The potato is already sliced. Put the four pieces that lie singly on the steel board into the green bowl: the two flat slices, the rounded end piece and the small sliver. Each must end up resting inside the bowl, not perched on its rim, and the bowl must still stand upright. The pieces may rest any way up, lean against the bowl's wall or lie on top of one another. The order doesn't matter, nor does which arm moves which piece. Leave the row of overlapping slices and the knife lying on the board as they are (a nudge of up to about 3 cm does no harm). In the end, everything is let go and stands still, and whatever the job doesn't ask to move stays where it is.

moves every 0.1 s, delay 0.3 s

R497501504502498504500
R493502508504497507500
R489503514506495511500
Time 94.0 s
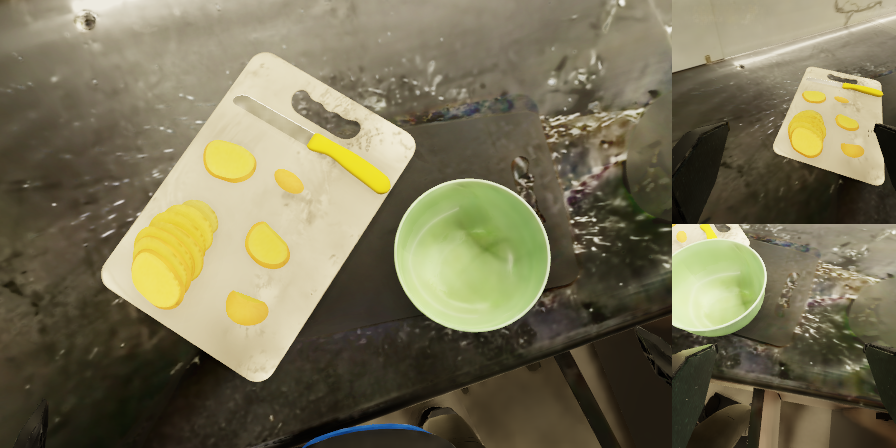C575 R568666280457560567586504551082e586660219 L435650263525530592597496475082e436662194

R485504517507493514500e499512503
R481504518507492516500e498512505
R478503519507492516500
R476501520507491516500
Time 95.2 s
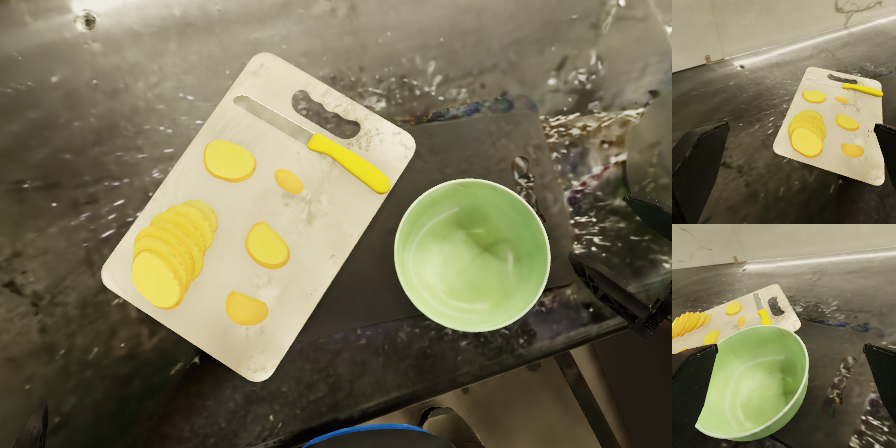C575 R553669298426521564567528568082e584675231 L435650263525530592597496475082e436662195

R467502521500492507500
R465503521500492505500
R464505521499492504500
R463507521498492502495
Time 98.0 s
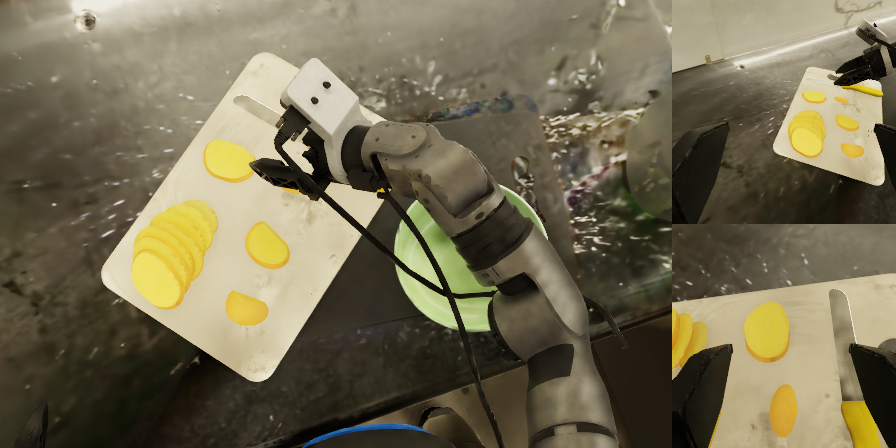C575 R481695326424558530549522584065e541671279 L435650263525530592597496475082e436662195

R485493501506497495500
R486492500506497496500
R486490499506497497500
R485490499506496497500
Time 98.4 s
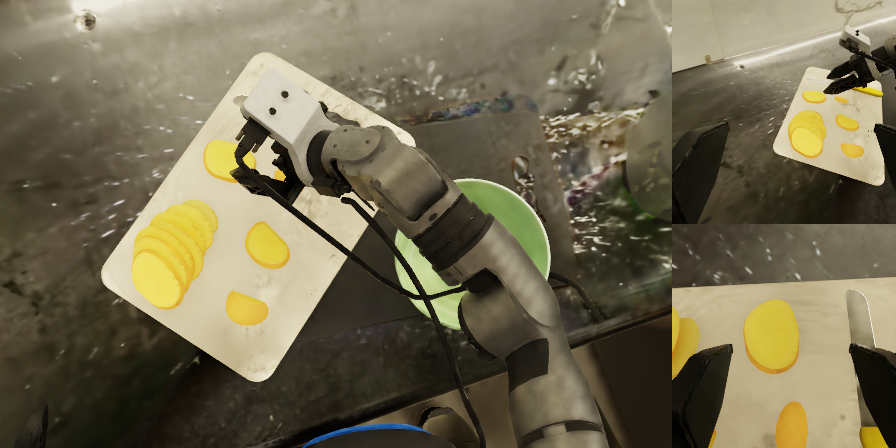C575 R476699325431566530549512586065e534668280 L435650263525530592597496475082e436662194

R486489499506496497500
R486490500506496497500
R486489499507496497500
R487489499506497498500
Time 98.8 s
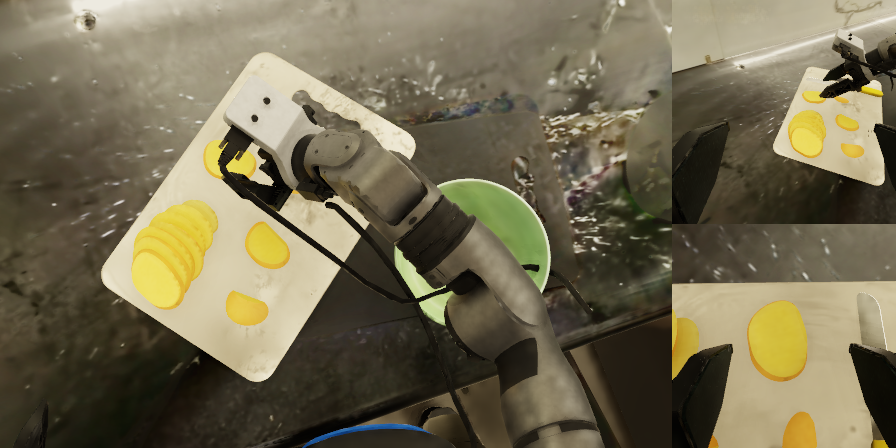C575 R474700325434569531549508587065e531667280 L435650263525530592597496475082e436662194

R489488500505497499500
R491487500504497500500
R492487500504497501500
R491486500504497502500
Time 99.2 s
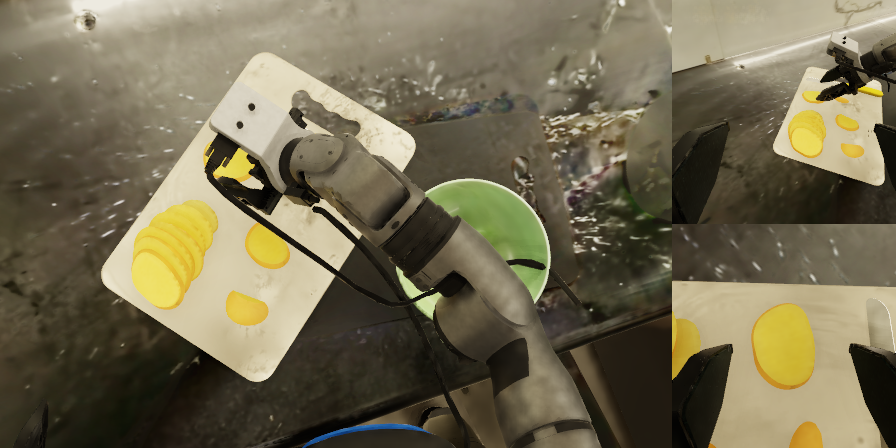C575 R472701324437571531548503588065e529666280 L435650263525530592597496475082e436662194

R491486500504497502500
R493489500503498501500
R495493499
R497497499
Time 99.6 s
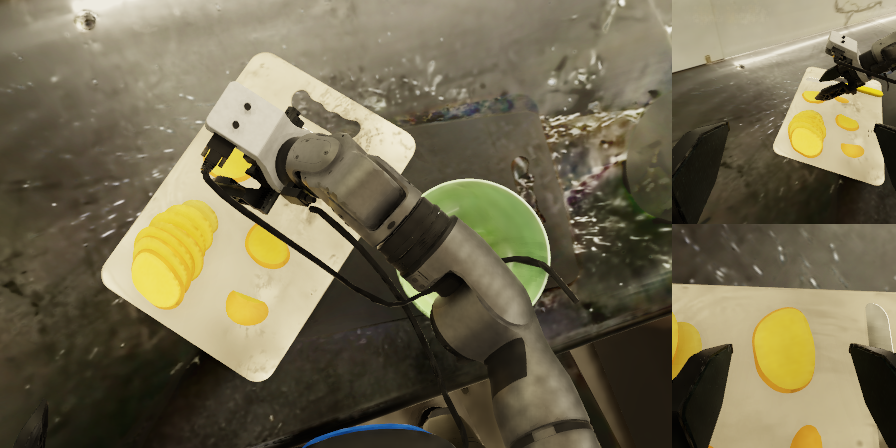C575 R471700325437571532547502588065e528666280 L435650263525530592597496475082e436662194

hold
hold
hold
R500502500
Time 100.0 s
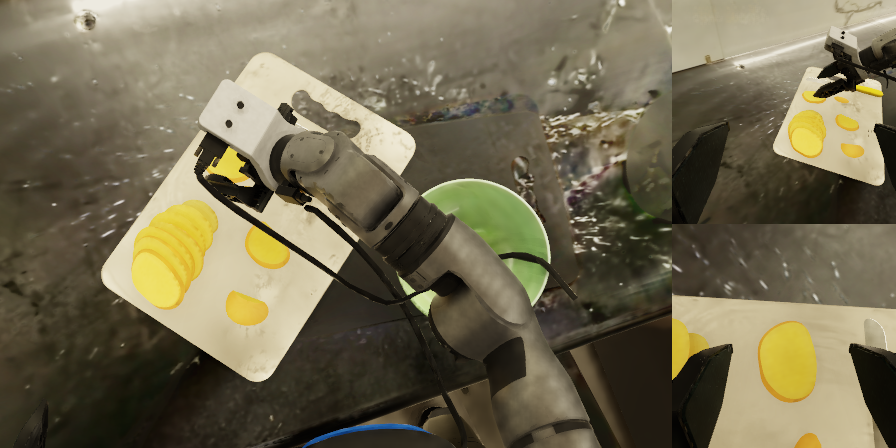C575 R470698324436569533546500589065e528665280 L435650263525530592597496475082e436662194

R500505500
R501507500
R502507501
R503509501
R502510501
R502511500
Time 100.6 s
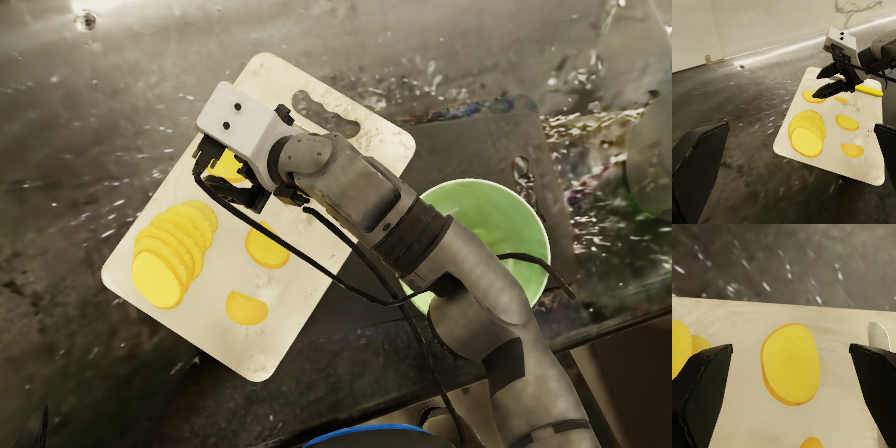C575 R469699324435569533545500589065e528665279 L435650263525530592597496475082e436662194

R502511500
R502510501
R502511501
R502511500
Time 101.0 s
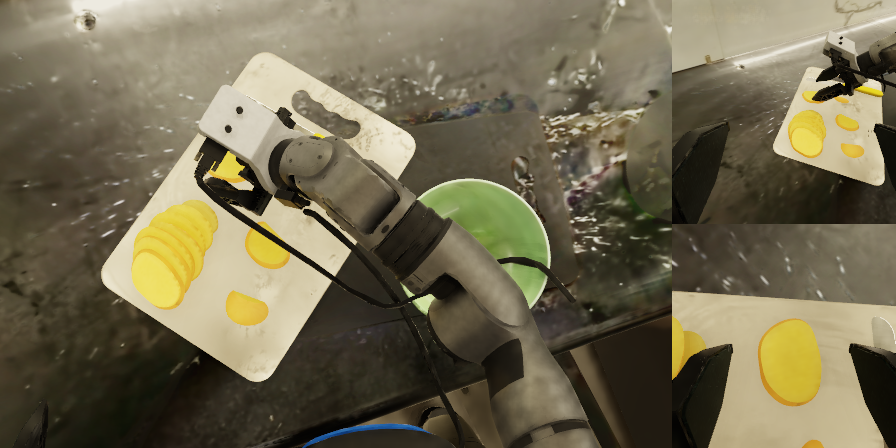C575 R470701324436569533545500589065e528666279 L435650263525530592597496475082e436662194

R503509500
R502509500
R502510500
R502512500
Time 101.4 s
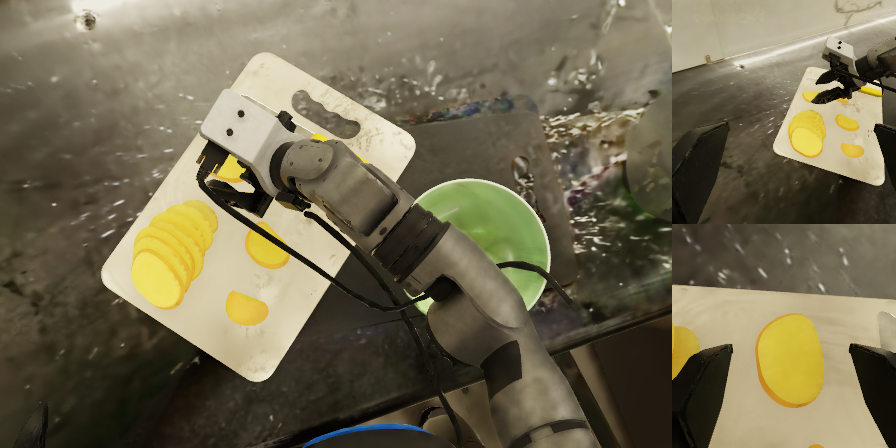C575 R470703324436569533545500589065e527667279 L435650263525530592597496475082e436662194

R502509500
R502509500
R502510500
R502511500
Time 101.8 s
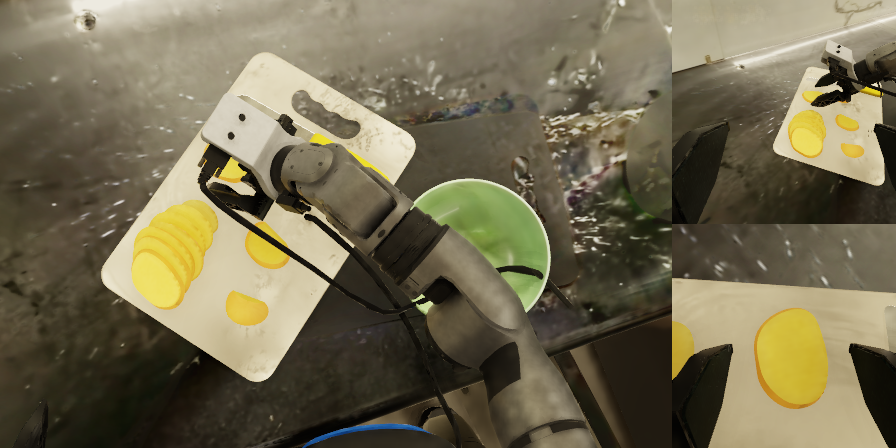C575 R470705324436569533545500589065e527668278 L435650263525530592597496475082e436662194

R502509500
R503511499
R500500500500500500500
hold
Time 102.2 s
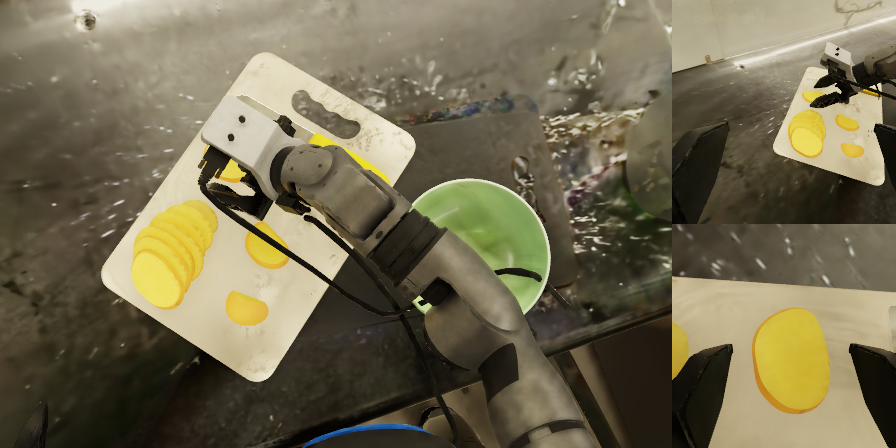C575 R469706325435568533545500589065e527669278 L435650263525530592597496475082e436662194

hold
hold
hold
R501502501
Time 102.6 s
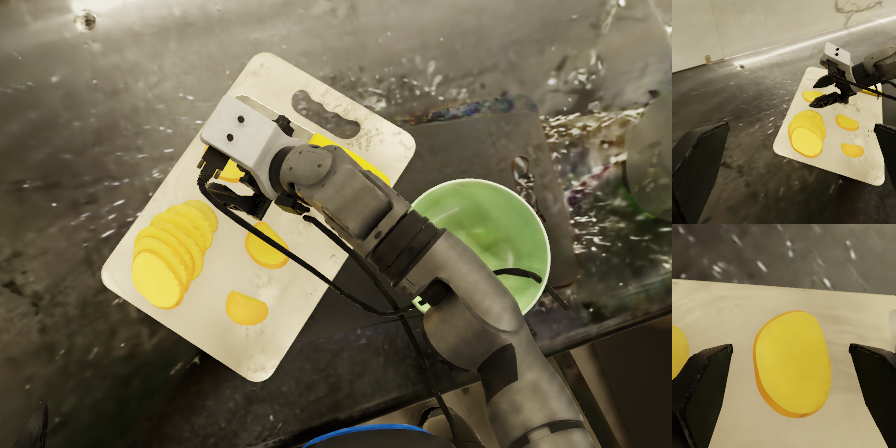C575 R469706325434568533545500589065e527669278 L435650263525530592597496475082e436662194

R501503501
R501503501500500500460
R501502500500500500460
R501503499500500500460
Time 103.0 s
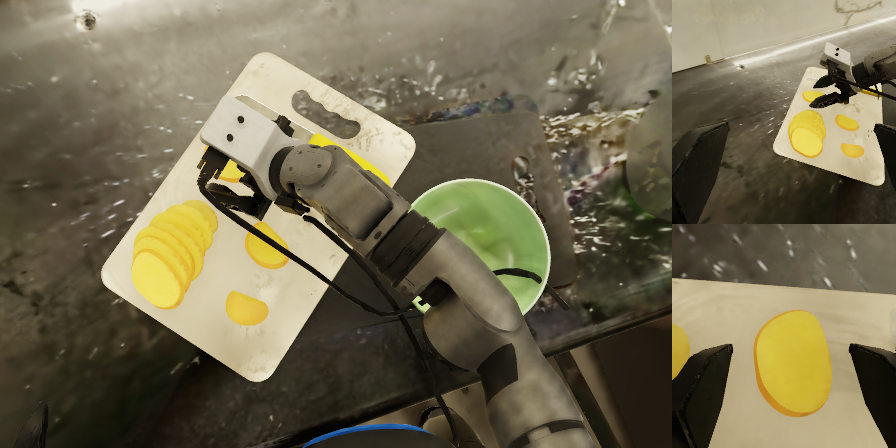C575 R469706325434568533545500589065e527669278 L435650263525530592597496475082e436662194

R501502499500500500460
R501502499500500500460
R501502499499500499460
R500496500
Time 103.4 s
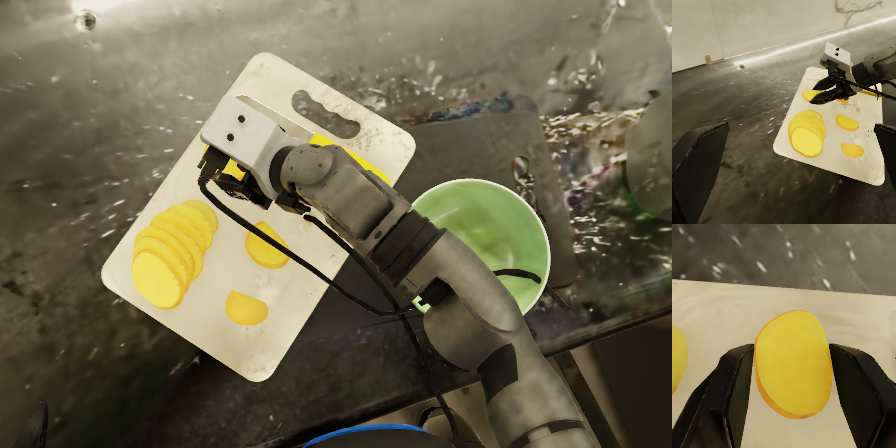C575 R469706325434567533545500589041e527669278 L435650263525530592597496475082e436662194

R500490500
R499477500
R498465501
R497472500
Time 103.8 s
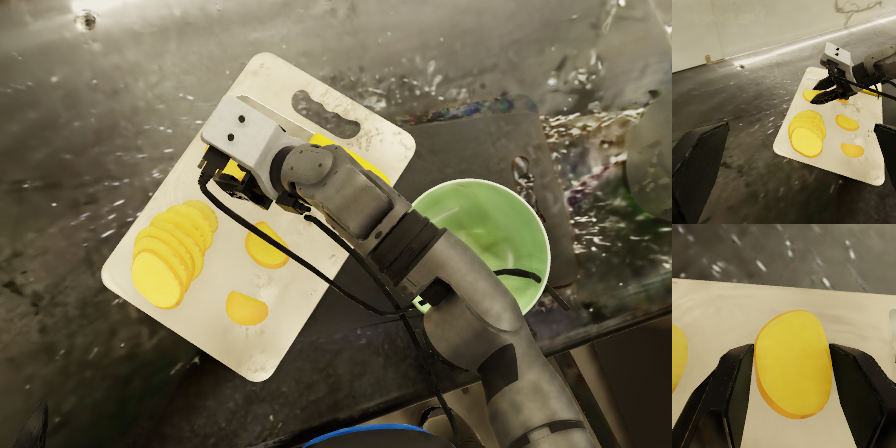C575 R469706325435568533545499589041e527668278 L435650263525530592597496475082e436662194

R497485499
R497494499
R497495500
R497494500
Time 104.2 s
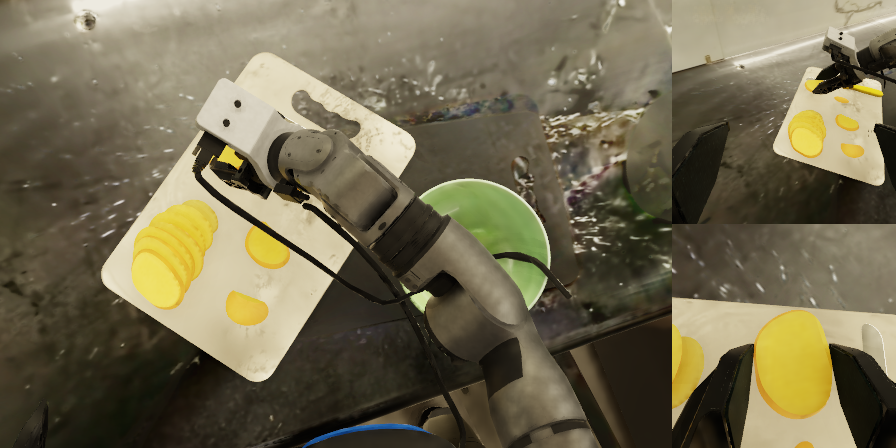C575 R469699325436569533545499589041e527665279 L435650263525530592597496475082e436662194

R497494500
R498496500
R499497500
R499498500
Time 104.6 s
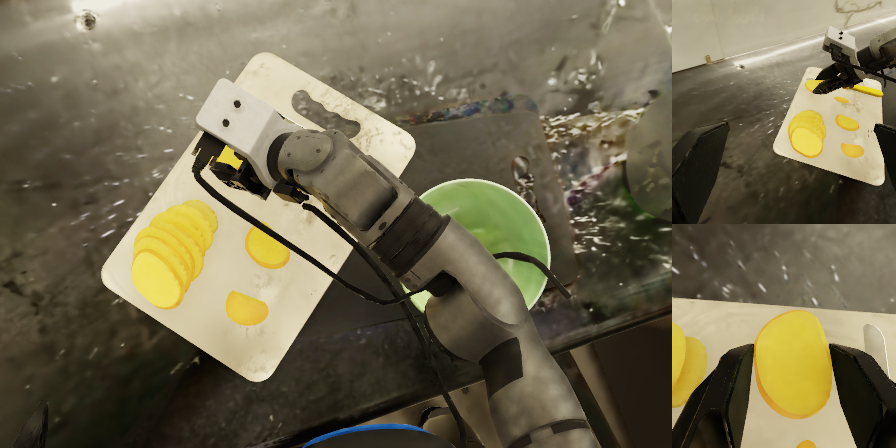C575 R469698325435569533545499589041e527665279 L435650263525530592597496475082e436662194

hold
hold
hold
hold
